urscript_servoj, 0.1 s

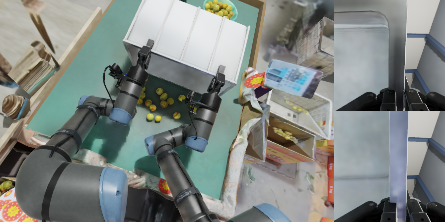R joints -55 -151 -63 52 53 -103, 879 -41 322, 97 -5 24, -24 4 97, 9. L joints -82 -147 -75 56 79 -95, 894 245 314, 97 -5 25, -25 4 97, 9. Camera 426 145 858, 38 -6 -92, 26 -95 16
servoj([-0.9539, -2.6384, -1.0975, 0.9013, 0.9247, -1.8015]) # right
rq_move(229) # right
servoj([-1.4248, -2.5638, -1.3013, 0.9741, 1.3844, -1.6647]) # left
rq_move(229) # left

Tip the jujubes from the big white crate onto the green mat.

servoj([-0.9543, -2.6761, -1.0608, 0.9708, 0.9394, -1.8521]) # right
rq_move(254) # right
servoj([-1.4263, -2.5999, -1.2693, 1.0343, 1.3957, -1.6778]) # left
rq_move(255) # left
